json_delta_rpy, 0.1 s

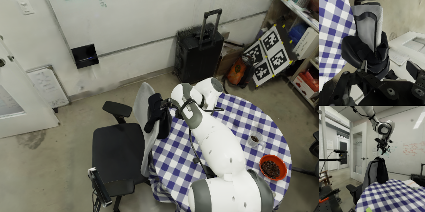R 682 51 450, 23 51 -83, 9 84 54, 88. Camera 69 183 1453, 54 -8 -84, -14 -99 0

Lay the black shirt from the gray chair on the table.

{"arm": {"position": {"x": 0.9, "y": -0.1, "z": -1.1}, "rotation": {"roll": 0.2, "pitch": -0.1, "yaw": 0.0}, "grip": 0.98}}
